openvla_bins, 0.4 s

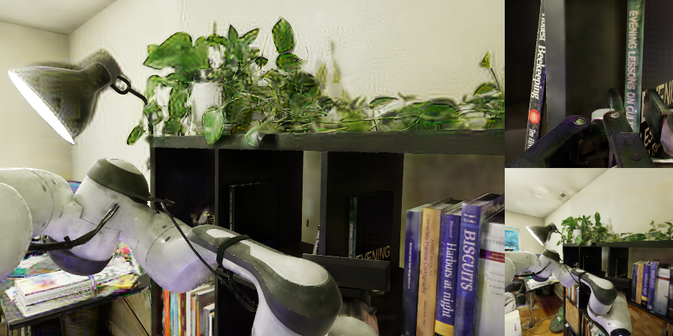R 195 197 694, 26 -27 93, 97 3 -26, 22. Camera 346, 1 -100 -7

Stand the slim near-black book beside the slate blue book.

140 127 145 128 128 128 63
